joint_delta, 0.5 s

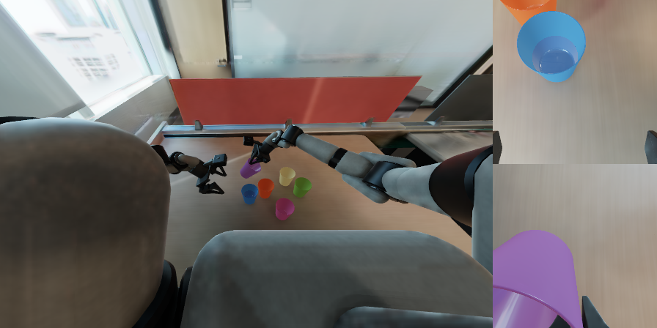R joints -38 24 -45 -91 0 32 -64, 537 35 148, -5 60 -80, 100 4 -4, 5. L joints -46 79 -66 -117 26 2 -48, 391 156 178, -1 -65 -76, -100 0 1, 84. Torso joints 640. Base. Camera 64 60 628, 69 0 -72, 0 -100 0

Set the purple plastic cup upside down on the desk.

R611566595456609337508495 L602442567632600302445499 B500500500
